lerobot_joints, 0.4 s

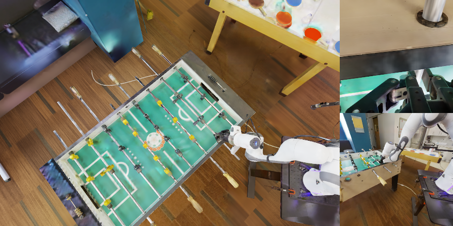R joints -18 46 -2 -103 -27 179 48, 724 -222 79, 46 -18 -87, 62 76 17, 16. Camera 1045 -2 1396, 4 -25 -97, -99 -16 0
{"j1.pos": -18.4, "j2.pos": 46.0, "j3.pos": -1.8, "j4.pos": -102.9, "j5.pos": -27.0, "j6.pos": 179.3, "j7.pos": 47.6, "grip.pos": 18}

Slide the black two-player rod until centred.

{"j1.pos": -18.4, "j2.pos": 46.2, "j3.pos": -1.9, "j4.pos": -102.3, "j5.pos": -27.0, "j6.pos": 179.1, "j7.pos": 47.6, "grip.pos": 0}
